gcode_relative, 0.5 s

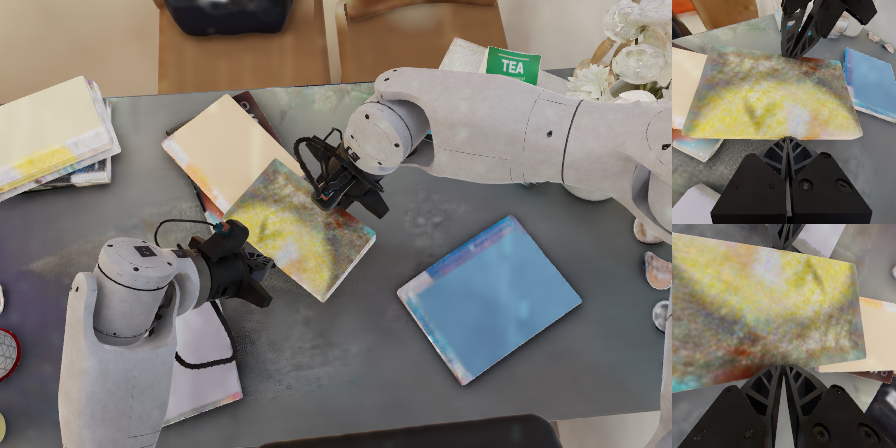R 426 2 88, 1 33 -94, 72 65 24, 0. L 328 104 83, 30 -53 -79, -70 -69 20, 0. Camera 96 25 881, 34 -3 -94, -9 -100 0

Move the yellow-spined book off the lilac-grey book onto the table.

T1 G91 G1 X53.1 Y-100.5 Z-7.7 A-2.4 B-2.0 C-13.1 S0.0
T2 G91 G1 X73.4 Y-88.3 Z-7.2 A-1.0 B-0.7 C-12.2 S0.0
